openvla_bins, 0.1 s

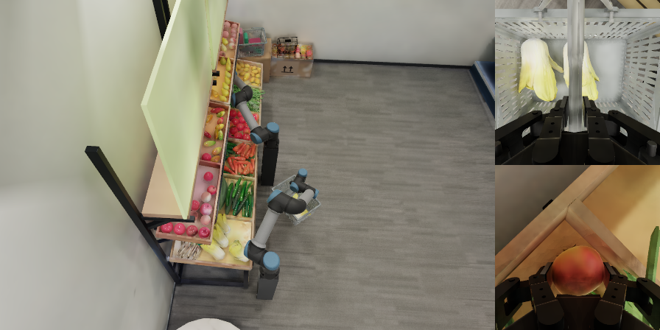R -377 -891 3430, -22 26 94, 77 -54 33, 57. L 438 223 2764, -1 57 82, -57 -68 46, 17. Camera 2679, 1 -56 -83

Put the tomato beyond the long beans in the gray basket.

128 128 128 128 128 128 52 128 128 128 128 128 128 1
